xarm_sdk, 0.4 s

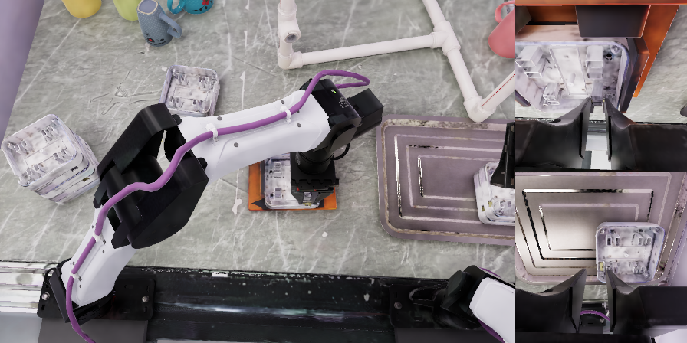R 208 -393 105, 37 -3 -93, -4 -100 1, 30. L 190 -66 33, -4 1 -100, 3 -100 -1, 21. Camera -2 7 706, 34 3 -94, 3 -100 -2
right.set_servo_cartesian([208.3, -393.1, 105.3, 179.3, -22.0, -2.1])
right.set_gripper_position(301)
left.set_servo_cartesian([190.3, -65.7, 32.8, -179.2, 2.2, 1.6])
left.set_gripper_position(206)

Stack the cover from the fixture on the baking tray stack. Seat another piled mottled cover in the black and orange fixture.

left.set_servo_cartesian([199.4, -66.4, 49.3, -179.9, 2.0, 1.5])
left.set_gripper_position(202)
